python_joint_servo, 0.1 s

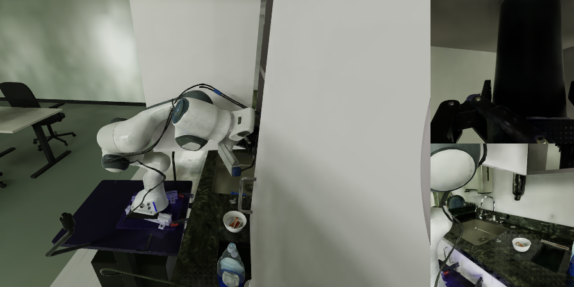R joints 66 -49 -76 -85 -9 128 -44, 579 -393 575, 86 26 -44, -28 96 1, 87. Camera 388 -977 902, -2 88 -47, 100 3 0
arm.servo_j([1.150, -0.859, -1.322, -1.491, -0.148, 2.228, -0.772])
arm.gripper.move(0.087)

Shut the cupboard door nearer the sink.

arm.servo_j([1.123, -0.859, -1.306, -1.499, -0.145, 2.215, -0.775])
arm.gripper.move(0.088)
